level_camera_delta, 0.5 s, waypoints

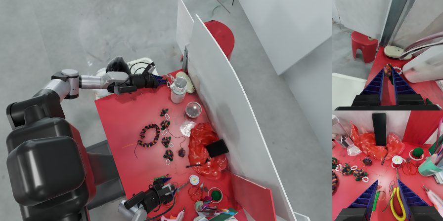R 38 1179 -128, 67 64 37, 49 0 -87, 58. L -12 1228 481, 84 45 30, 48 -36 -80, 26. Camera 1284, 0 97 22, 100 0 0

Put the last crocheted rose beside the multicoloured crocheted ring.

R500500500500500500499 L489493496500500500494
